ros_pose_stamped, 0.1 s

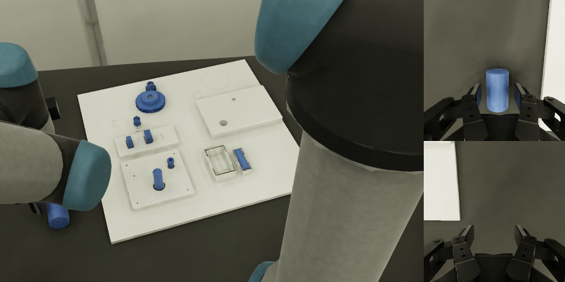R 420 -367 120, 0 0 -100, 16 -99 0, 58. L 410 179 38, 0 0 -100, 14 -99 0, 46. Camera -126 4 716, 67 -12 -73, -17 -98 0
right_pose: {position: {x: 0.4198, y: -0.3670, z: 0.1201}, orientation: {x: 0.997, y: 0.080, z: 0.000, w: 0.000}}
right_gripper: {position: 0.0577}
left_pose: {position: {x: 0.4095, y: 0.1789, z: 0.0384}, orientation: {x: -0.997, y: -0.072, z: 0.000, w: 0.000}}
left_gripper: {position: 0.0457}

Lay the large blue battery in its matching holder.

right_pose: {position: {x: 0.4197, y: -0.3669, z: 0.1199}, orientation: {x: 0.997, y: 0.079, z: -0.001, w: 0.000}}
right_gripper: {position: 0.0576}
left_pose: {position: {x: 0.4083, y: 0.1789, z: 0.0337}, orientation: {x: -0.997, y: -0.071, z: 0.002, w: 0.001}}
left_gripper: {position: 0.0458}
